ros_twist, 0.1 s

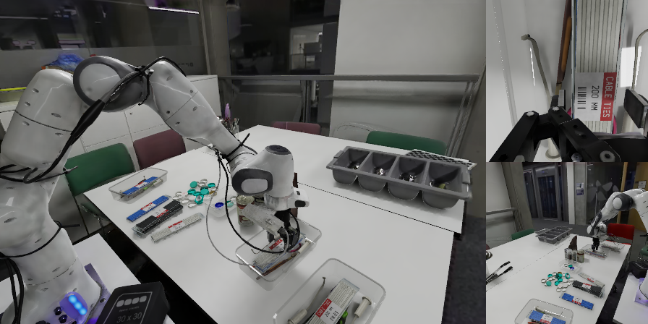R 524 -325 45, 0 0 -100, 10 100 0, 64. Camera 27 -674 627, 65 64 -41, 68 -73 -7

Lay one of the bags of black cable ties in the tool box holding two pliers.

twist: {linear: {x: -0.003, y: 0.008, z: 0.110}, angular: {x: 0.00, y: 0.00, z: 0.00}}
gripper: {position: 0.069}
